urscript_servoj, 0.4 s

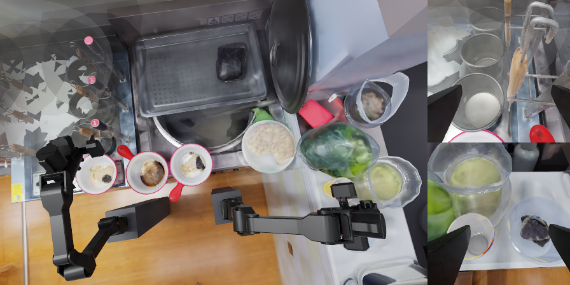R joints -96 90 119 -74 -2 -5, -32 -625 378, -4 -72 -70, -100 2 3, 77. L joints 1 70 74 -44 -1 0, 354 259 281, 77 3 -64, 3 -100 0, 85. Camera 128 -202 1146, 16 -3 -99, -16 -99 0
servoj([-1.6799, 1.5716, 2.0854, -1.2851, -0.0428, -0.0807]) # right
rq_move(27) # right
servoj([0.0191, 1.2179, 1.2963, -0.7702, -0.0127, -0.0049]) # left
rq_move(2) # left

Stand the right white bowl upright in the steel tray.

servoj([-1.6417, 1.5486, 2.0882, -1.2840, -0.0076, -0.0497]) # right
